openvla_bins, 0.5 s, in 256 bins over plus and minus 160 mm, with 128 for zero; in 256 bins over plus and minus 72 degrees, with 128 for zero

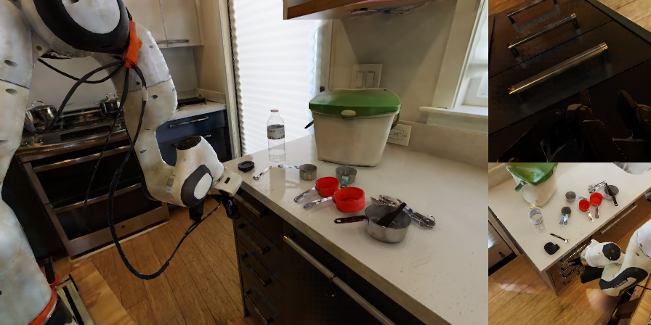R -30 173 836, 32 66 68, -25 -63 73, 34. Camera 386, -8 -91 -41

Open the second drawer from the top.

116 161 145 146 172 158 98
